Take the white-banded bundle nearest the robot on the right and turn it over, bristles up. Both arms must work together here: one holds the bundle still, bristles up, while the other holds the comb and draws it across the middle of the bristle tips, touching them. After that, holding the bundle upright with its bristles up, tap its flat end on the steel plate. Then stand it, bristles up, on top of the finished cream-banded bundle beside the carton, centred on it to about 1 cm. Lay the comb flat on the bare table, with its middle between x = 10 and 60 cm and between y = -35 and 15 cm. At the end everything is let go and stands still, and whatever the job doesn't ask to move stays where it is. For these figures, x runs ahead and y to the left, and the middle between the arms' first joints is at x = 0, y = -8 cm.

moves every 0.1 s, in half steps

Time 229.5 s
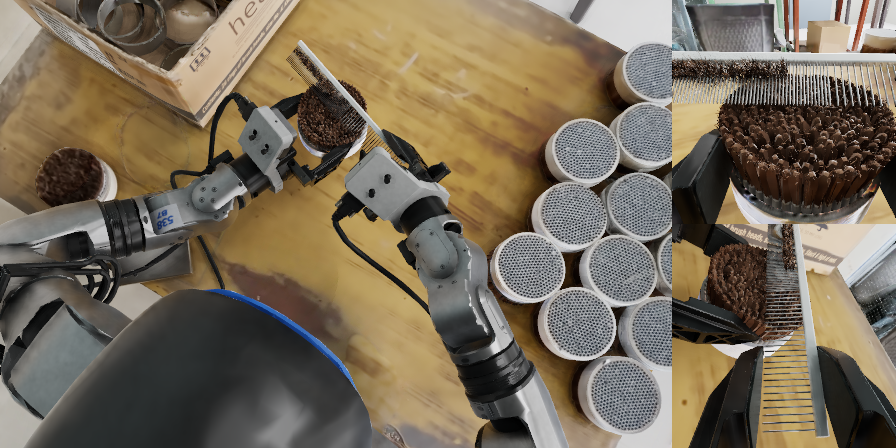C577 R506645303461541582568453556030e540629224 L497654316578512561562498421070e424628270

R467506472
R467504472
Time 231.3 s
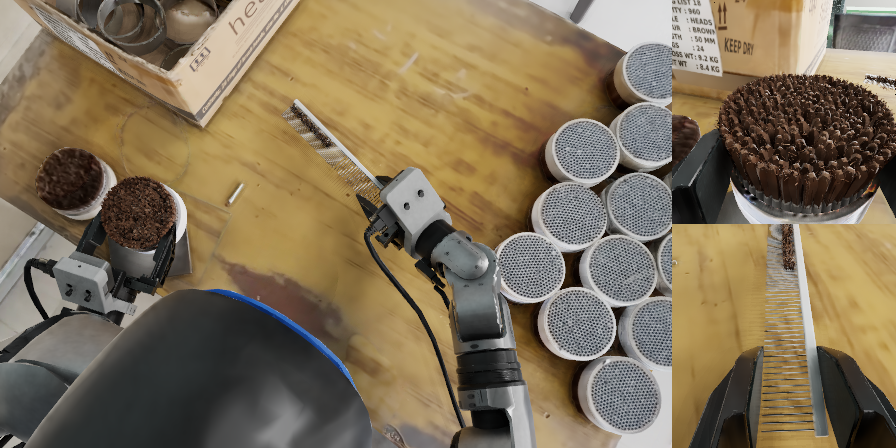C577 R506664296440546565573498569030e535633222 L442654287532506595595498468070e408617234

R492554489493496504490 L467576468496494505490
R490540489496496502490 L488576477491500505490
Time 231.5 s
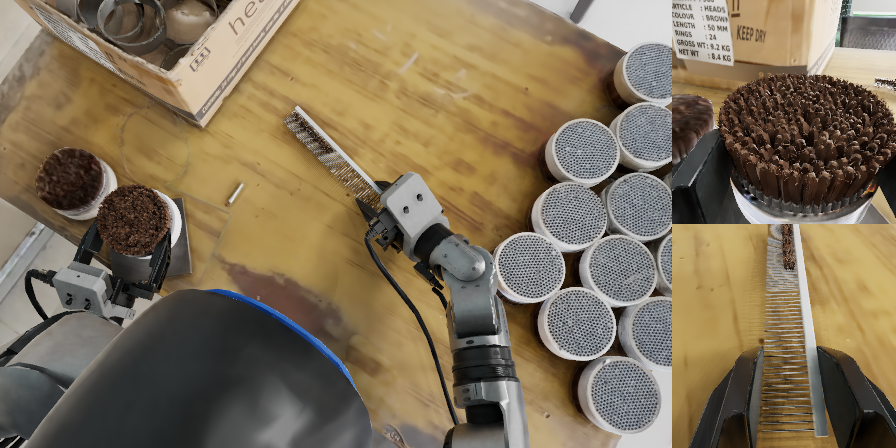C577 R506669295439546565573500569030e533634222 L439660286529503596596499471070e411622233

R491534491 L490570476488500504490
R492520493 L491546478488500504490e518520486
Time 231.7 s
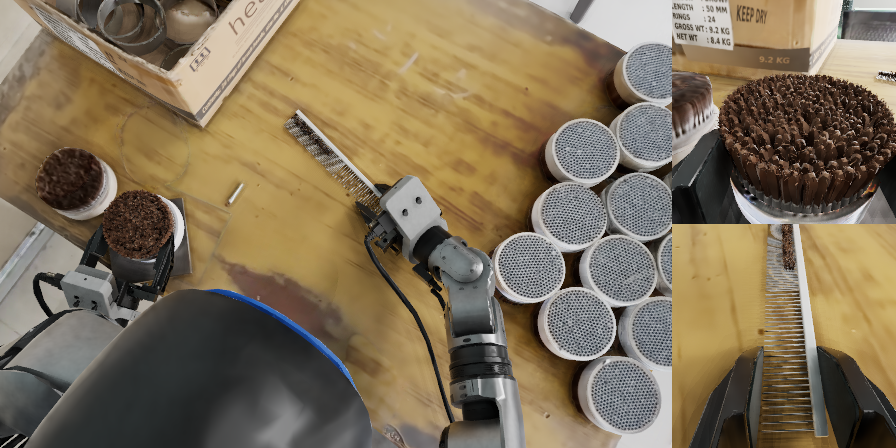C577 R506671295439546565573500569030e533634223 L438664286528503596596498472070e413626234

R492514493 L493528479490502503490e511506483
R491508491496496502520 L495514478487500509490
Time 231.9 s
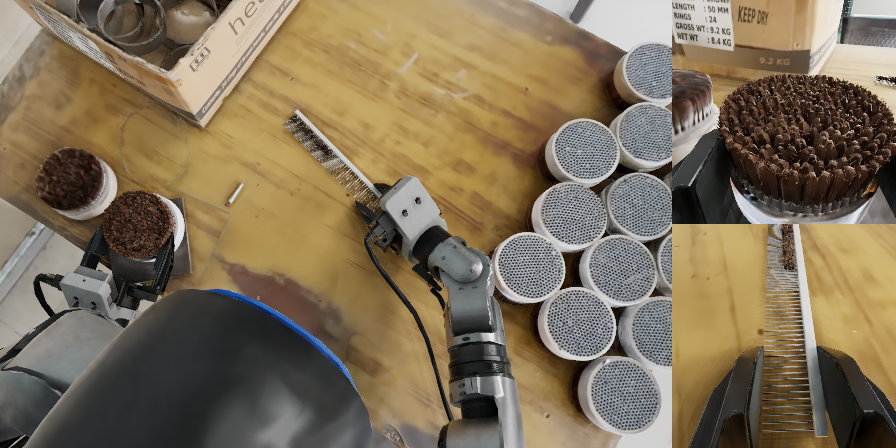C577 R506671296439545565572499569030e533634223 L438664286529502596596497471070e414627232

R491508491496498500520 L495500478487498509490
R491508491496498502516 L496472480488494507490
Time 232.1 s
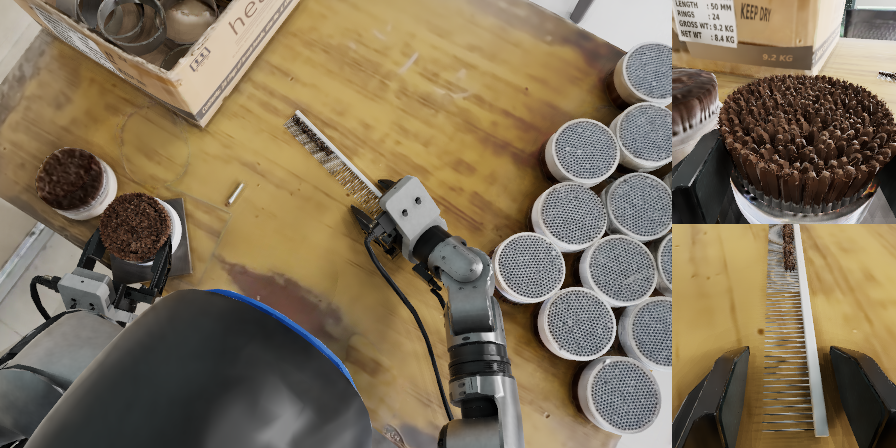C577 R506671295438545564572500569047e532634223 L437663285527506596596499473070e413624231

R491506491 L499448485491494505490
R497498490 L502424490495492503490
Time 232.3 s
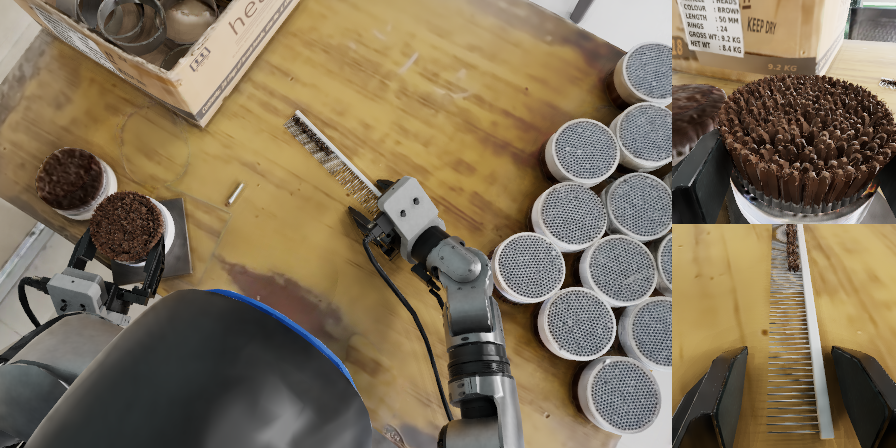C577 R505671295438545564572500570048e533634223 L436658284525507597597499475070e410618229

R499488489 L503416494496488500490
R509462484 L478426514497476499490
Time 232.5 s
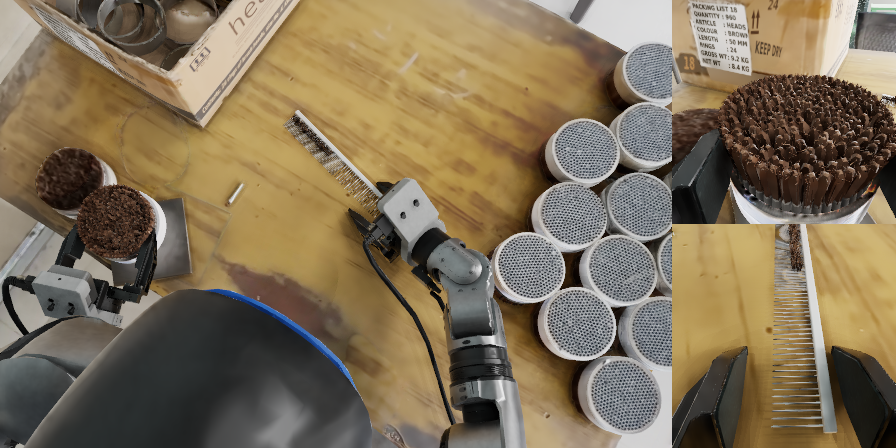C577 R505671294438546564572500570048e533634222 L436652284522507597598499478070e408613228

R515440481 L453438536497464499490
R526428473 L422474554496452500490e495480503
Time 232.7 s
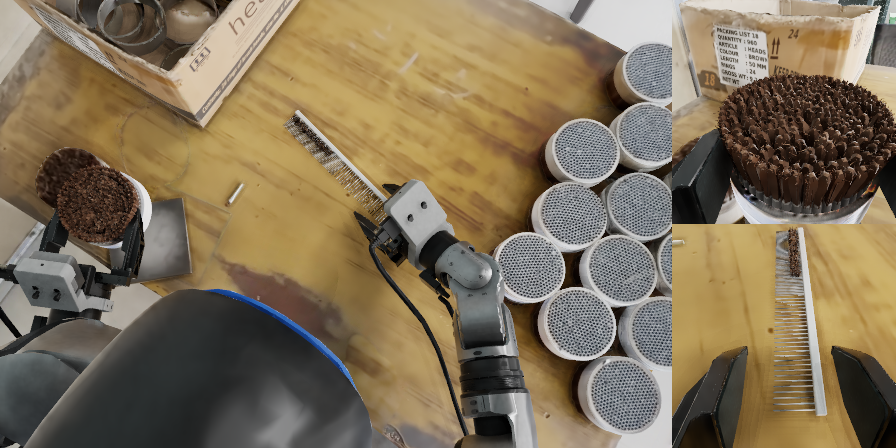C577 R507666292438547563571500570048e536633219 L432644289511505599599498489070e407609228

R528426467 L406502561492446502490e497502508
R525442471 L402522558492448502490
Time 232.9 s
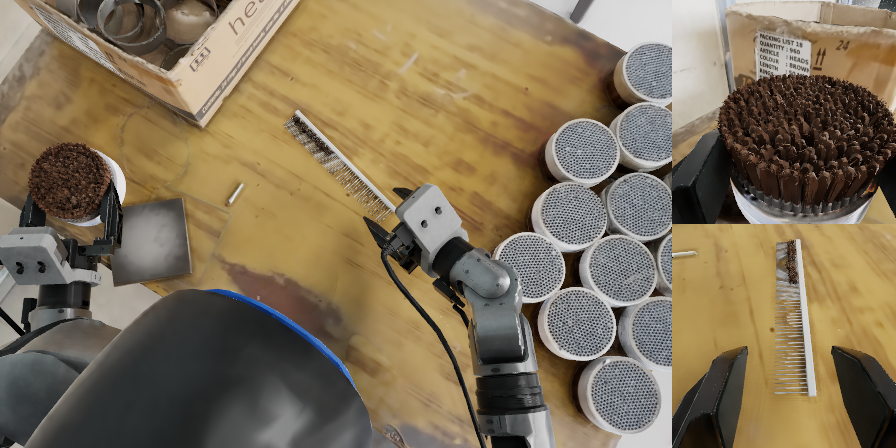C577 R510660289438547563571500570048e539632216 L424644295495505600600497505070e407609230

R518456482 L411526554492454502490
R510476493e500500491 L436534529493468504490
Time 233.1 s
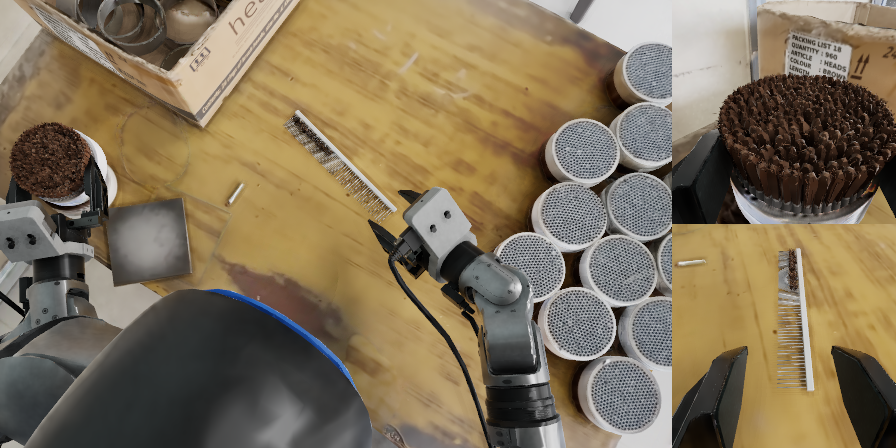C577 R511657288437546563571500570048e540631214 L418645300483505598599496517070e407612232

R507488496e495504496 L457540509491480505490
R504496500 L478534493491492505490
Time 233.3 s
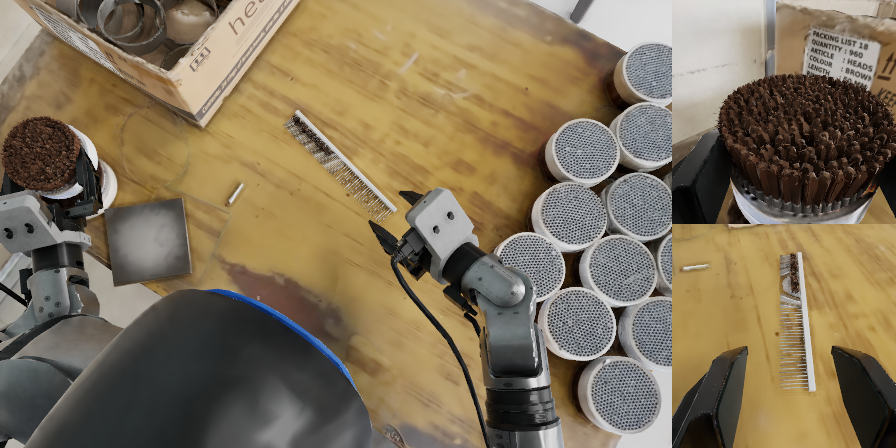C577 R511656287437545563571501570048e540631214 L415647302478505597597496522070e407614233

R507498501 L487526489491496505490
R504498500 L493518488491498505490
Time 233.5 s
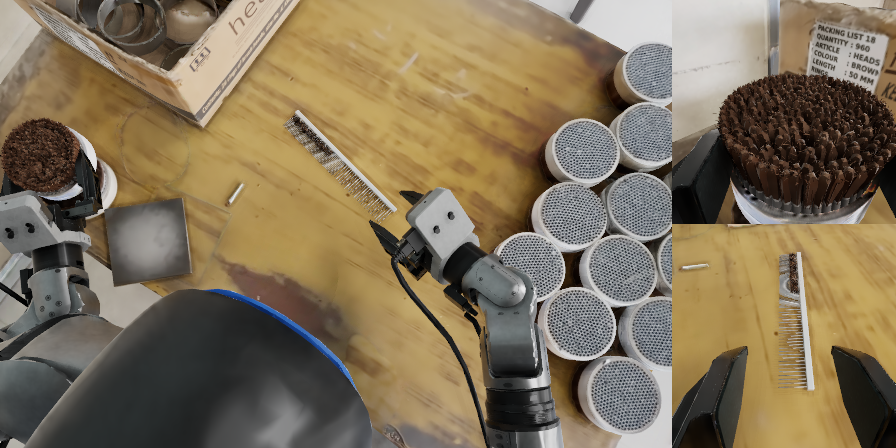C577 R511656287437546563571501570048e540631214 L415648302478506597597497523070e407614233

R504498500 L493514488493498504490
L494514489493500504490
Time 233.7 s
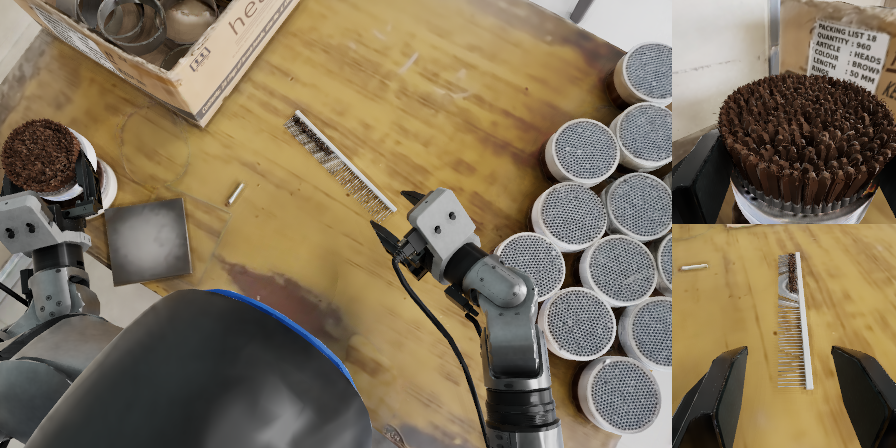C577 R511656287437545563571501570048e540631213 L415648302477506597597497523070e407614233

L496512488493500504490
L494510489493500504490
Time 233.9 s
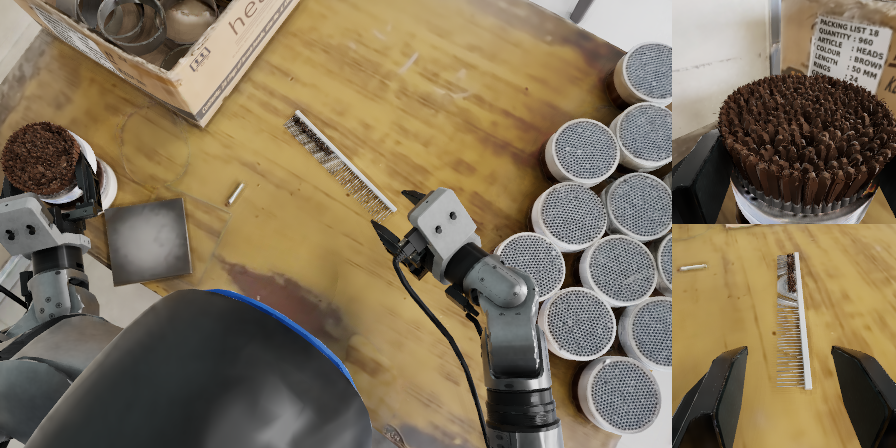C577 R512656287437545563572501570048e540631213 L414649301477507597597498523070e407614233

L496506493
L499504498
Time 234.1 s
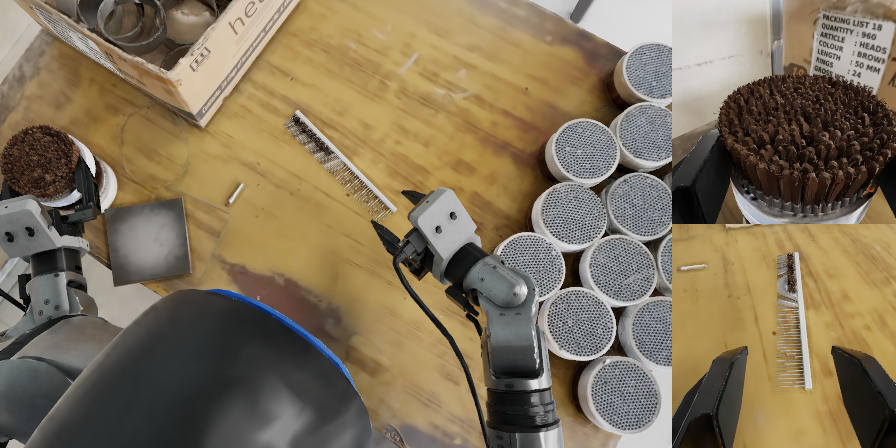C577 R512656287437545564572501570048e540631213 L414649300477509597597499523070e407614232

hold
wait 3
L501506502
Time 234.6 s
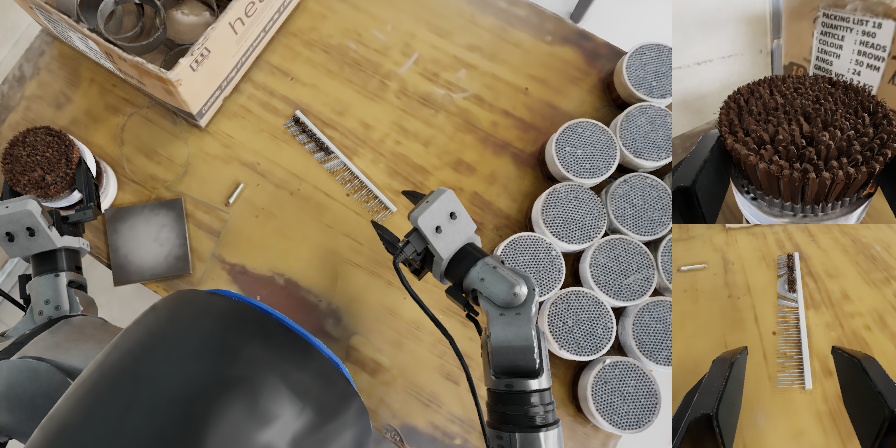C577 R512656287437545564572501570048e540631213 L414650300477509597597499523070e407614233

L503514501
L503518501
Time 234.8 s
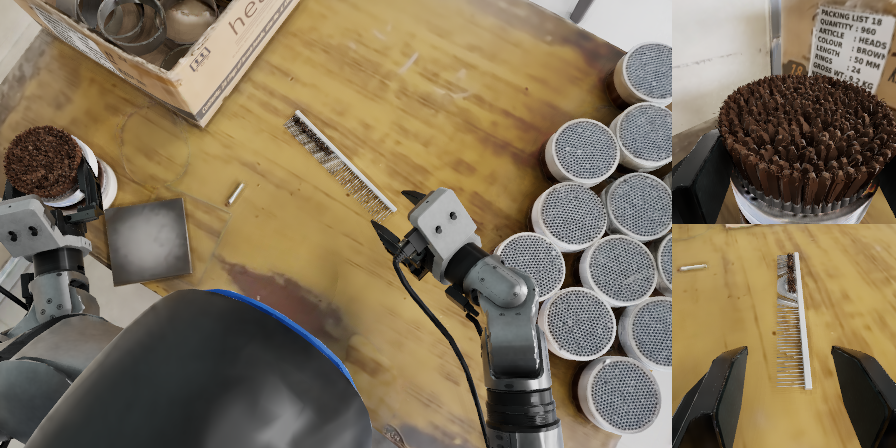C577 R512656287437545564572501570048e540631213 L414651301477509597597499523070e407615233

L502520499
L502516499
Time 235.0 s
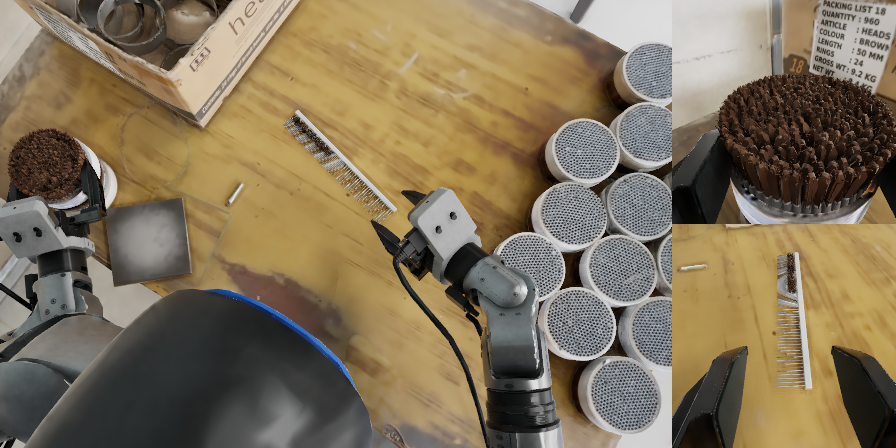C577 R512656287437545564572501570048e540631213 L414653301477510597597500523070e408616233

L502512499
L502506499
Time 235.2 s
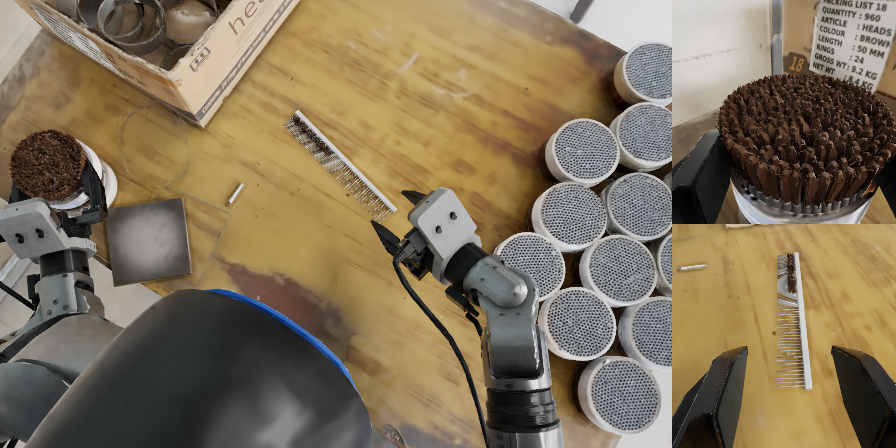C577 R512656287437545564572501570048e540631213 L414653301477509597597499523070e408617233

L502504499
hold
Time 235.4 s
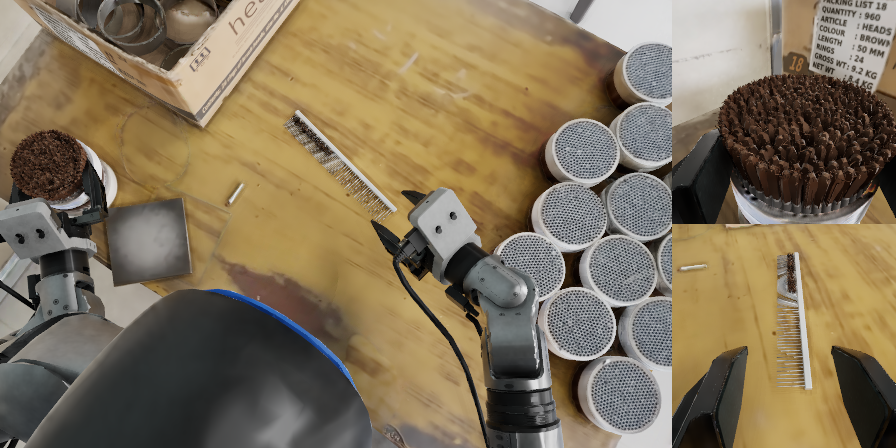C577 R512656287437545564572501570048e540631213 L414653301477509597597499523070e409617233

hold
L502498499
L502496499
L502492499500500500514
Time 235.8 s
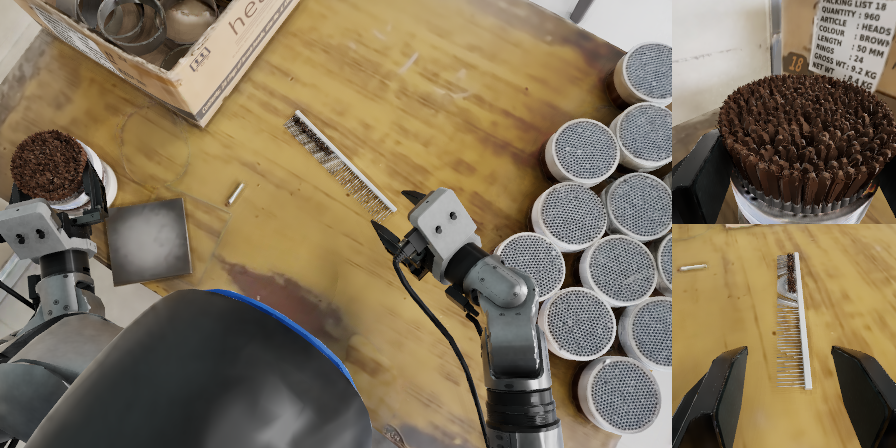C577 R512656287437545564572501570048e540631213 L414653301477509597597499523070e408617233

L503490501500500500506
L501490502500500500511
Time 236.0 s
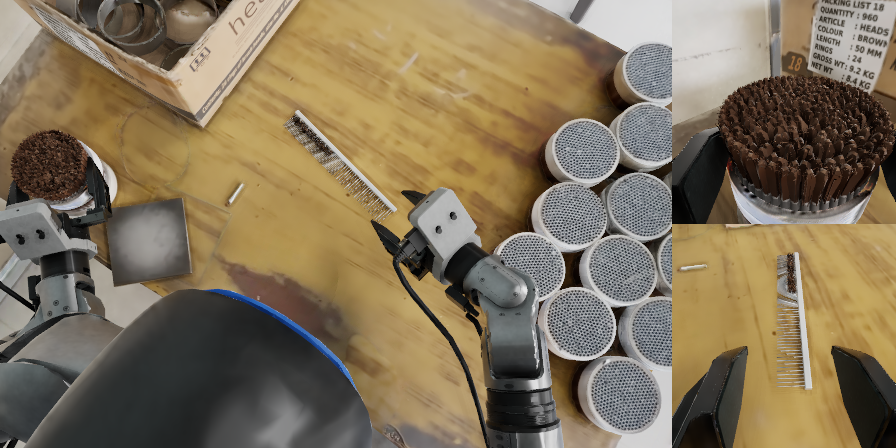C577 R512656287437545564572501570048e540631213 L415653300477510597597499523077e408617232

L499492503502500499505
L499494503
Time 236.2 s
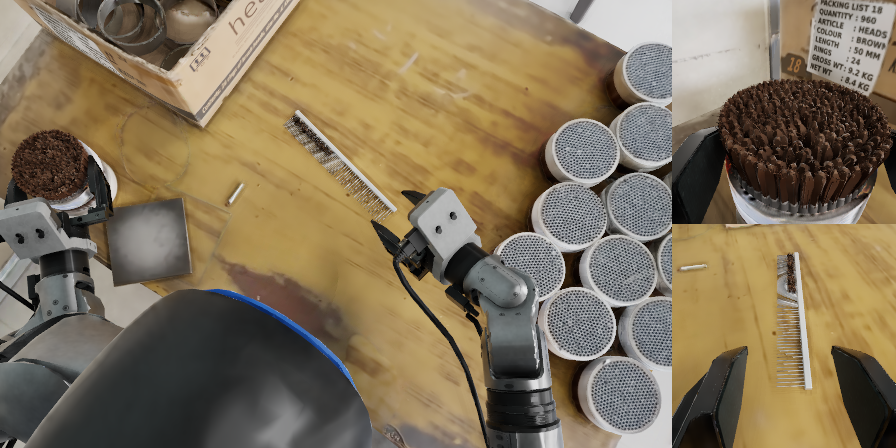C577 R512656287437545564572501570048e540631213 L415653301478509597597499523081e408617233

L498496501
L496496502
L496496502
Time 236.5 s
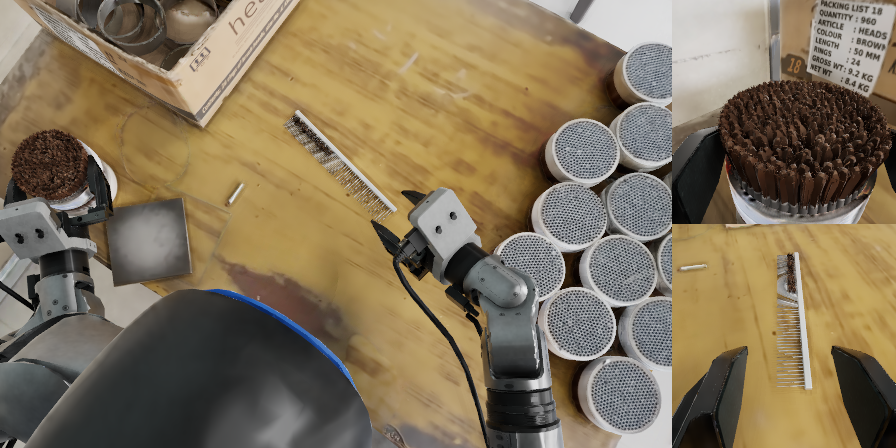C577 R512656287437545564572501570048e540631213 L415652301478509597597499523081e408616233

L498486501
L501478502
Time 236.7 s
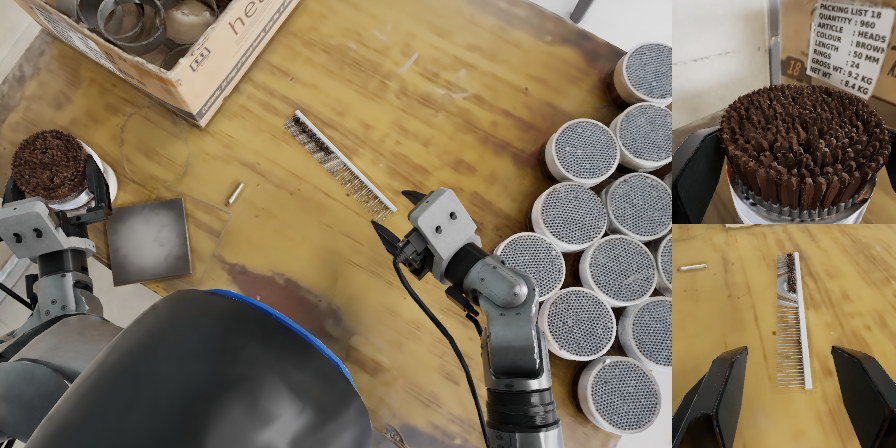C577 R512656287437545564572501570048e540631213 L415651301478509597597499522081e408616233

L503462496
L503452494
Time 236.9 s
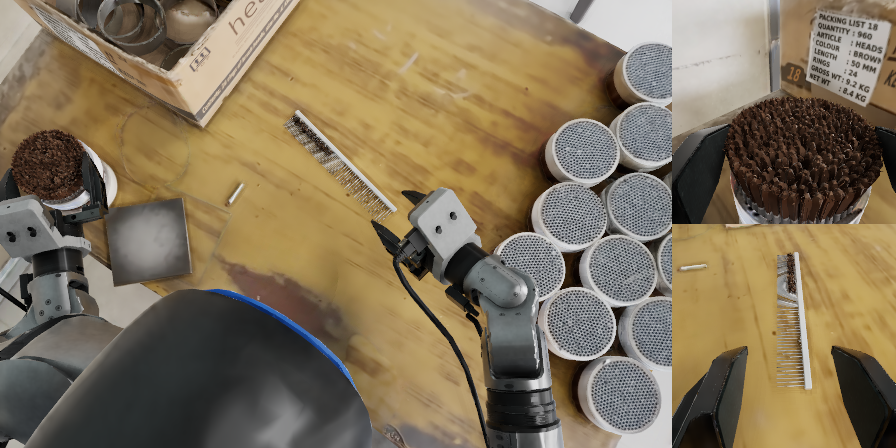C577 R512656287438545564572501570048e540631213 L414648300478509597597499523081e407613232

L513452459
L522458430
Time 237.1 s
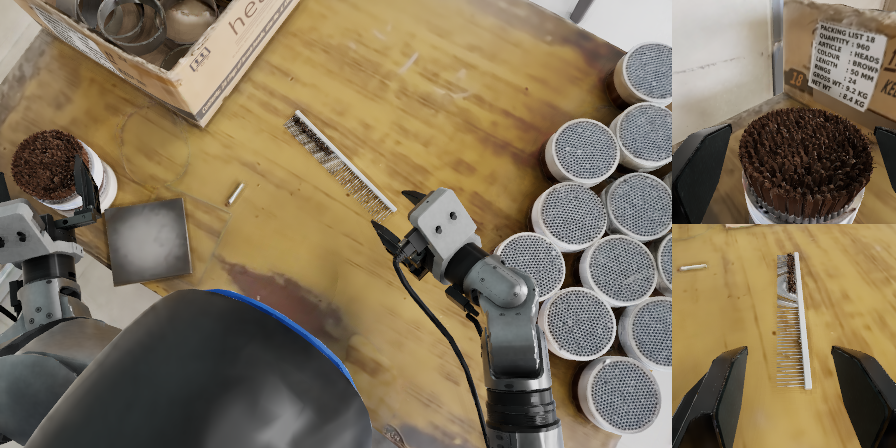C577 R512656287438545564572501570048e540631213 L415644296476510597597500524081e406608230

L524468429
L524478447
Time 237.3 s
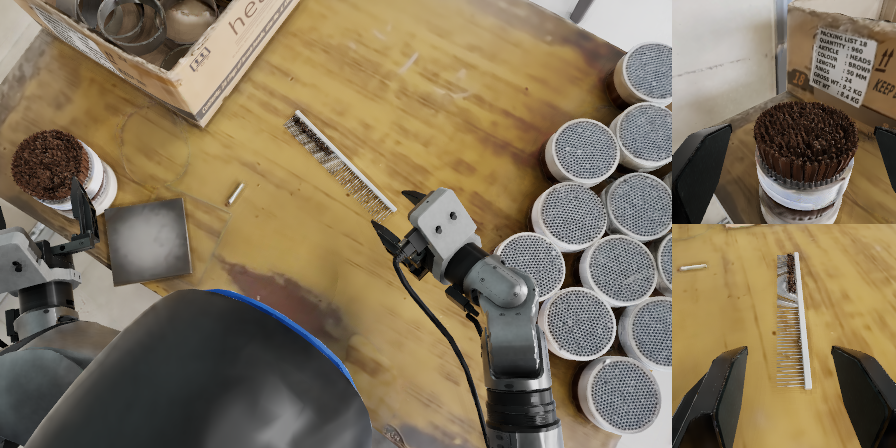C577 R512656287438545564572501570048e540631213 L416642290476509597597499524081e408606225

L517488473e514492470
L509496486e509498479
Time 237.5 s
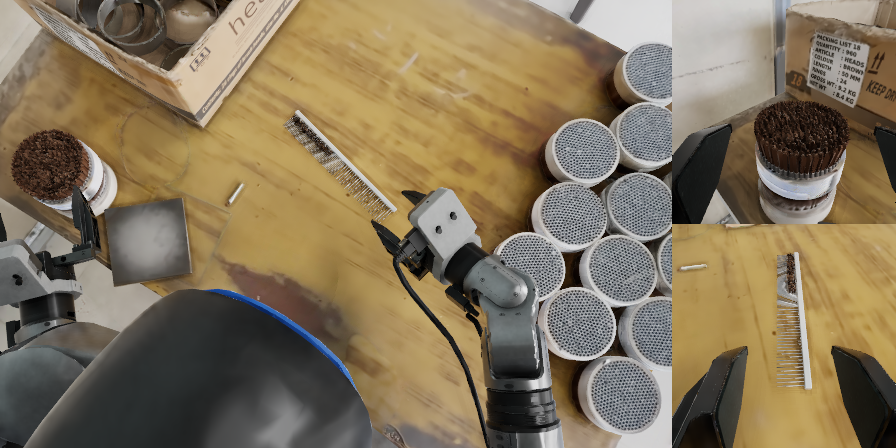C577 R512656287438545564572501570048e540631213 L417641288476509597597499524081e408605222

L507500496
L504500498
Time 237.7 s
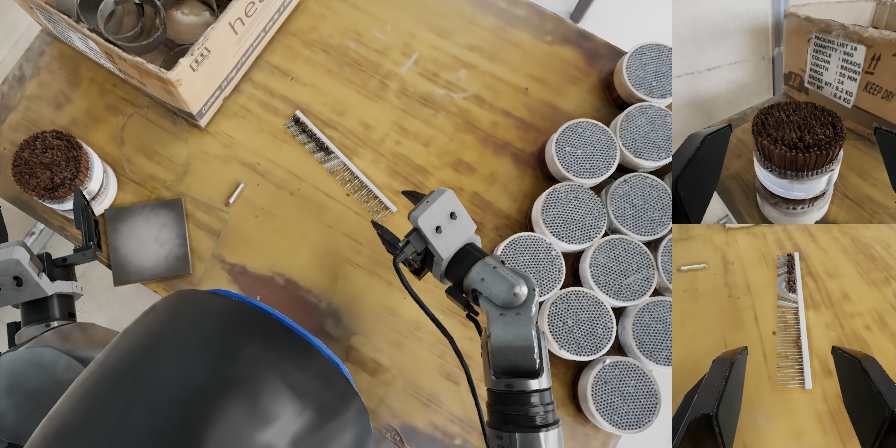C577 R512656287438545564572501570048e540631213 L417641288477508597597498523081e409605222

hold
hold
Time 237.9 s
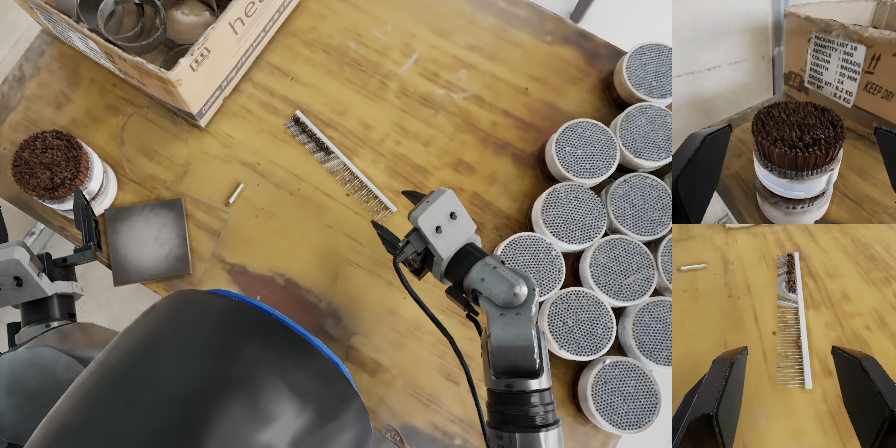C577 R512656287438545564572501570048e540631213 L417641288477508597597498523081e409605222

hold
hold
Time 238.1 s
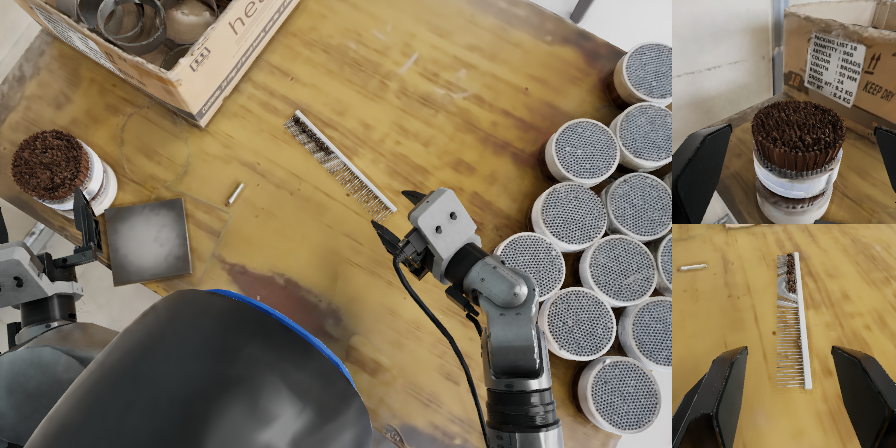C577 R512656287438545564572501570048e540631213 L418641288477509597597498523081e409605221

hold
hold
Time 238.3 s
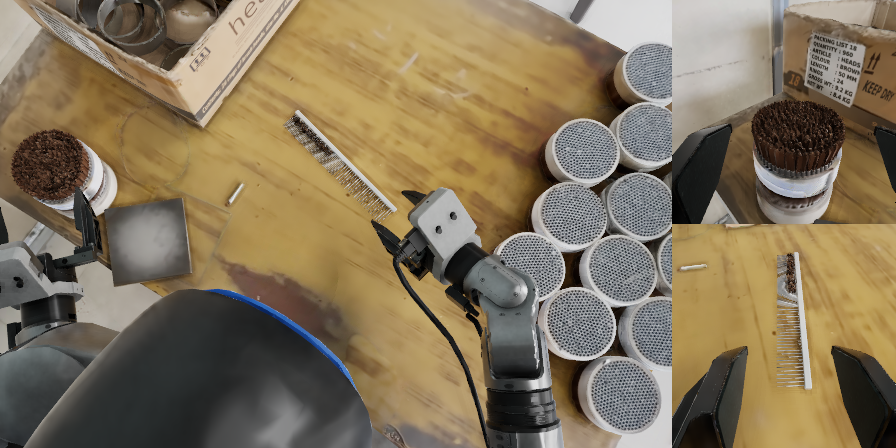C577 R512656287438545564572501570048e540631213 L418641287477509597597499523081e409605221

hold
hold
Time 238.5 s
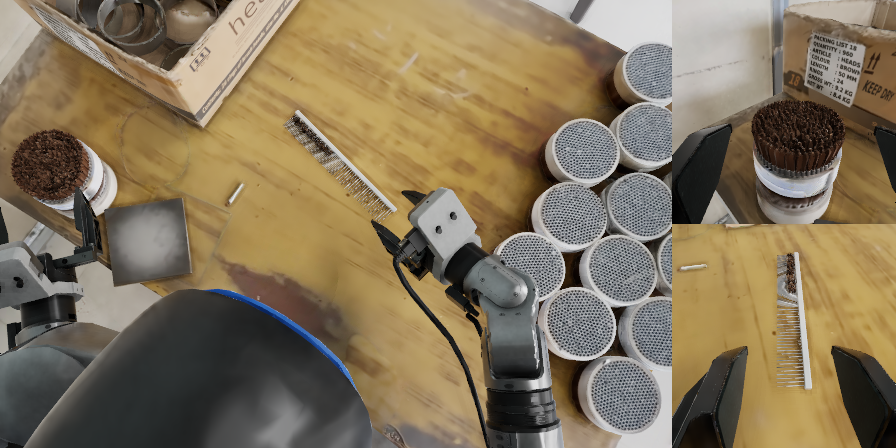C577 R512656287438545564572501570048e540631213 L418641287477509597597499523081e409605221

hold
hold
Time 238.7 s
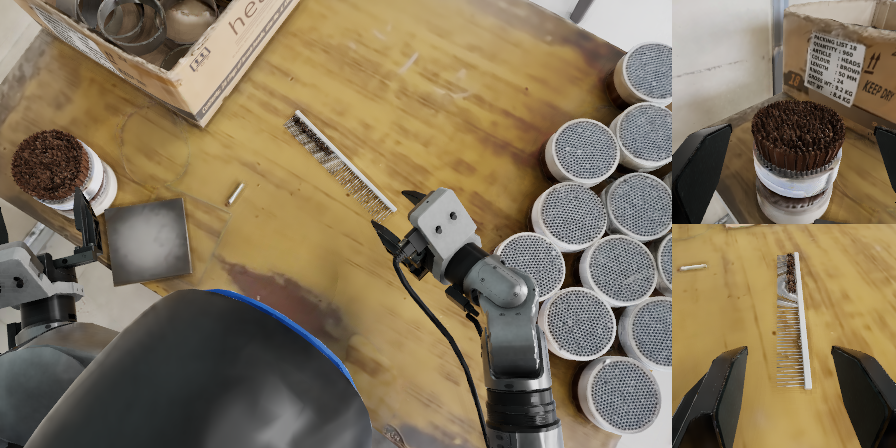C577 R512656287438545564572501570048e540631213 L418641287477509597597499523081e409605221

hold
hold
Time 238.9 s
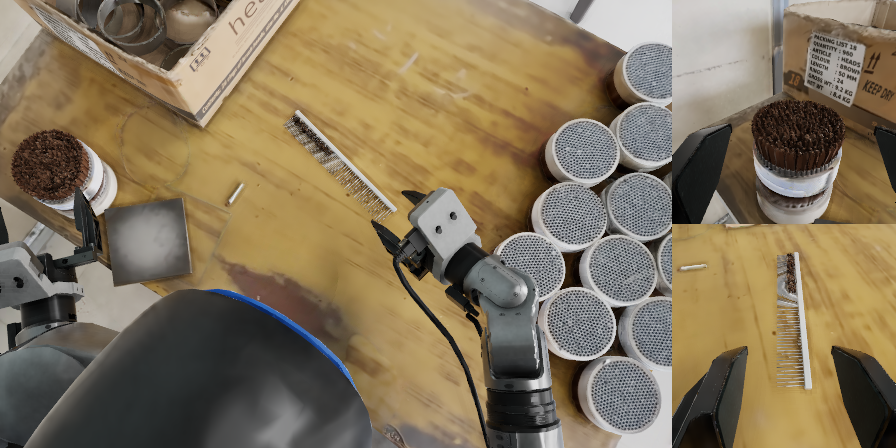C577 R512656287438545564572501570048e540631213 L418641287477509597597499523081e409605221

hold
hold
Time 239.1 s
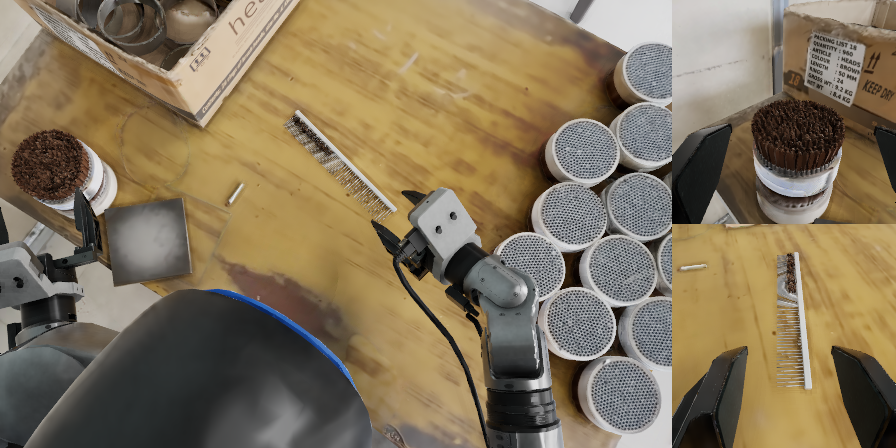C577 R512656287438545564572501570048e540631213 L418641287477509597597499523081e409605221

done
